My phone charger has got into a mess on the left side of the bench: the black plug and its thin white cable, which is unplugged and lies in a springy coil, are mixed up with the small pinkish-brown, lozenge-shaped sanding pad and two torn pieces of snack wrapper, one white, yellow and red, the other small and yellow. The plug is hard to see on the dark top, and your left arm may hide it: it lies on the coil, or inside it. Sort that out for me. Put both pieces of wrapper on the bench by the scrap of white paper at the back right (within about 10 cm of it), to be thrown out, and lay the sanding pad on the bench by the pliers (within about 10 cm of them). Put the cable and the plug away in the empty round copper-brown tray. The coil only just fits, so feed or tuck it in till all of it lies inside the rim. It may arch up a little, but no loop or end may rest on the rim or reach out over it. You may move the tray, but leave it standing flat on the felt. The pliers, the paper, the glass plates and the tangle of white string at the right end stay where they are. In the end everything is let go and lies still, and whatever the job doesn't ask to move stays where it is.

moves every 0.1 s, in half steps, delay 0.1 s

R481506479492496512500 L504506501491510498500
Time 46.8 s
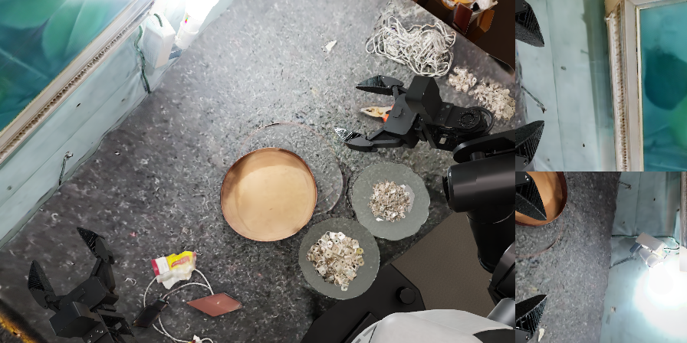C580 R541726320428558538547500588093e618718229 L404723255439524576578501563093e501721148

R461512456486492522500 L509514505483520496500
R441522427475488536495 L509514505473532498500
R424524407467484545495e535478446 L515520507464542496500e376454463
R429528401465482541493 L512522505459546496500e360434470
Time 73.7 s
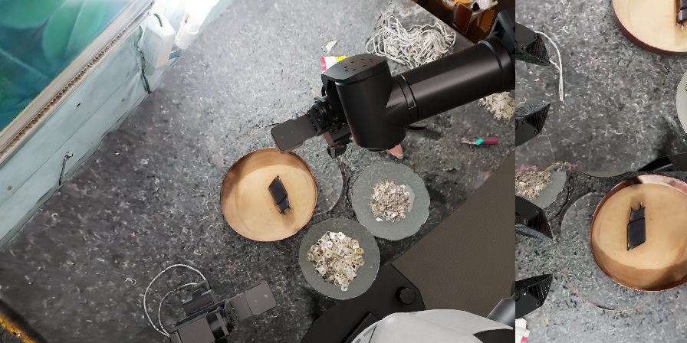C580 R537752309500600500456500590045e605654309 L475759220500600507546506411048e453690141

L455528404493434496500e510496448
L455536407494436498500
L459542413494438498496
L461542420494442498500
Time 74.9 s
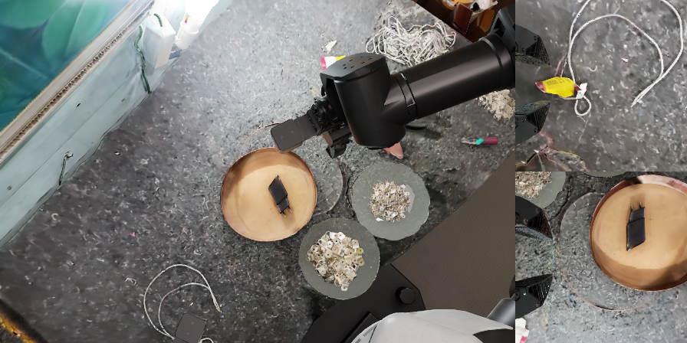C580 R537752309500600500456500590045e604652309 L460774190500600500592500460045e468697119

hold
hold
hold
L503510505500504500500
L507522511500506500500
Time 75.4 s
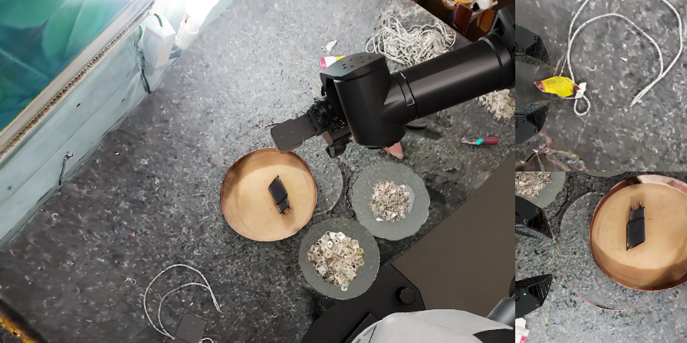C580 R537752309499600500456500590045e604652309 L460774191500600501591500460045e468697119

L511526509500508500500
L511524509498508499500
L509514505498504499460
L502504504500500500460e509508502
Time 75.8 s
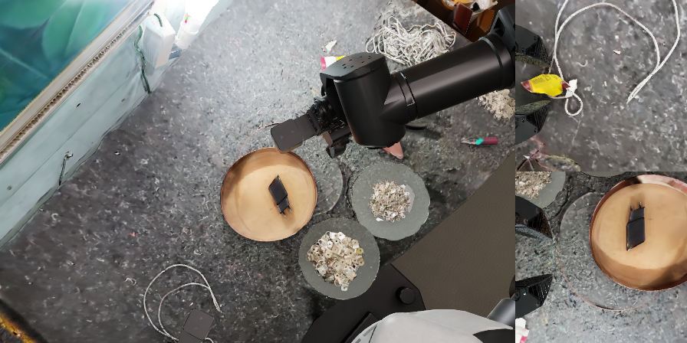C580 R537752309499600500456500590045e604652309 L461779192500600500589500455040e470700120

L500500503500500500465e507506501
L504502498498500499474
L504502498498500499474
L503502500500500500474
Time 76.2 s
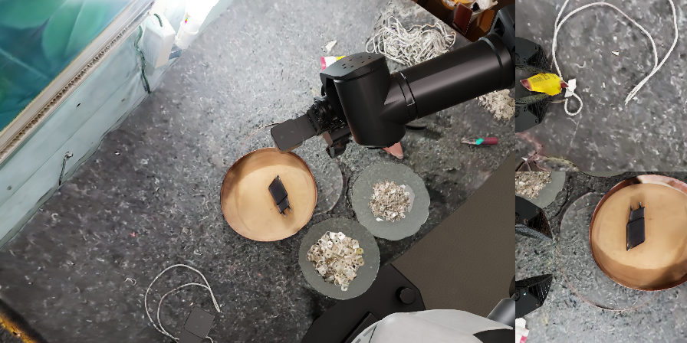C580 R537752309499600500456500590045e604652309 L461779193499600500589501455026e470700121

L503472500
L503444500
L490436505
L489440507
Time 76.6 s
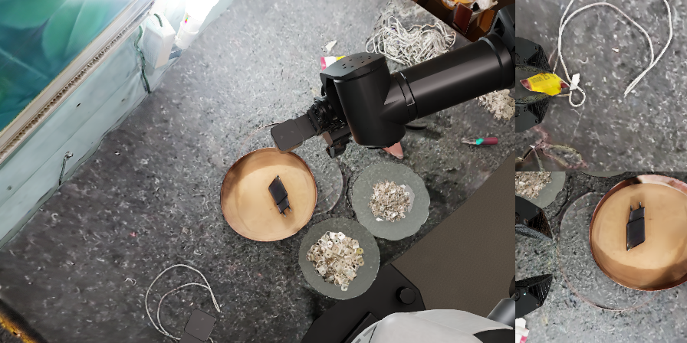C580 R537752309499600500456500590045e604652309 L463772192501600499590499456026e468698121

L492464504
L492486504
L493496502
L495496503
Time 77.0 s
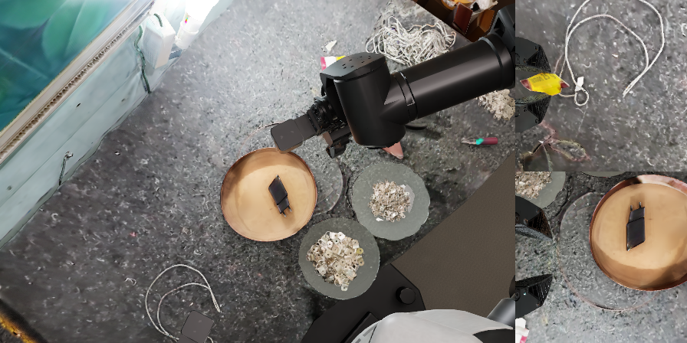C580 R537752309499600500456500590045e604652309 L462767192500600500589500455026e464695122

L495496503
L496496502
hold
hold
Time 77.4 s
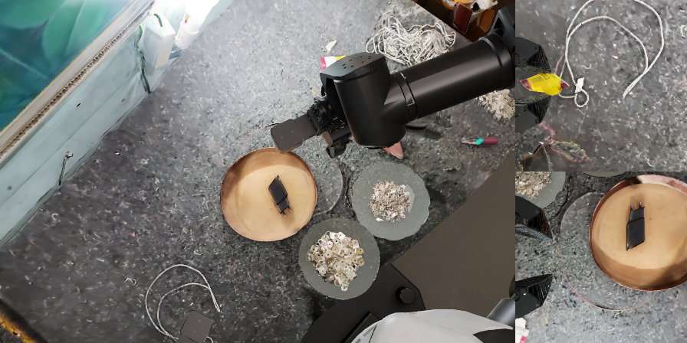C580 R537752309499600500456500590045e604652309 L462767193500600500589500455026e464695122

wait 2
L518490516500512500490
L538480532500522500490
L567470557500538497490
L586466575500550497490
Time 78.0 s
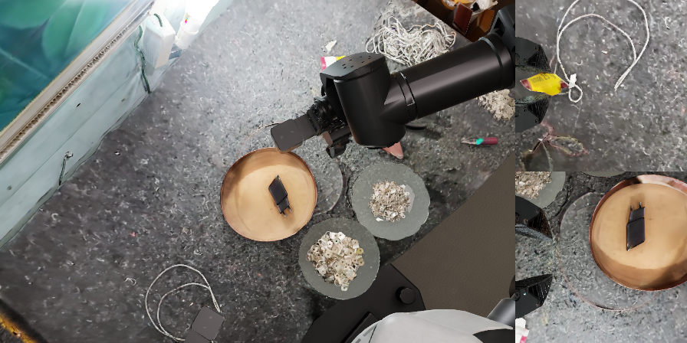C580 R537752309499600500456500590045e604652309 L467764197500600500584500446026e461694128

L594472585502556501490
L599484587502558501490
L604494585499556502490
L601498588499556502490
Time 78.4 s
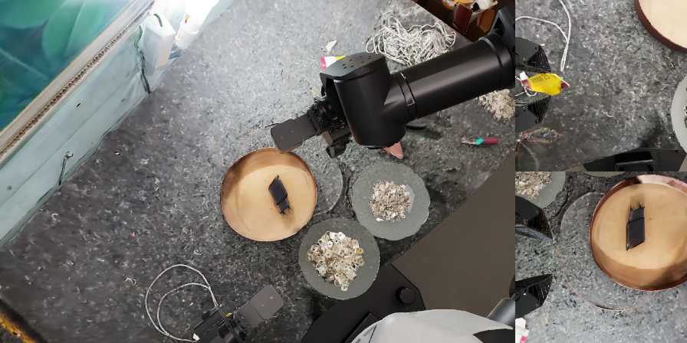C580 R537752309499600500456500590045e604652309 L486759214501600500558500418026e453691151

L595504583500554500490
L587508577501550498490e526502593
L558536552503530500490e525508558
L530562533503514503490
